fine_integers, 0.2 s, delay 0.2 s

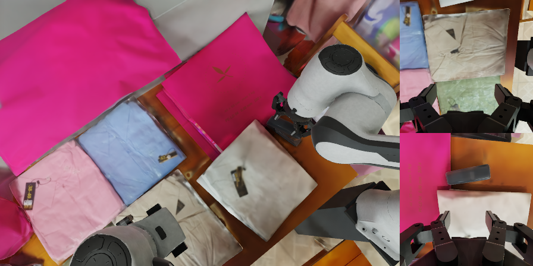R 384 -175 206, -1 1 -100, -99 -10 1, 54. L 336 304 308, 0 2 -100, -100 1 0, 85. Camera 311 184 968, 24 -18 -95, -59 -81 0
38406,-17529,20593,23276,-21065,-175,5368,33629,30364,30805,-22015,22241,229,8493

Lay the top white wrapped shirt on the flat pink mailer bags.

41808,-9809,13905,23682,-20659,28,3019,33629,30364,30805,-22015,22241,229,8493
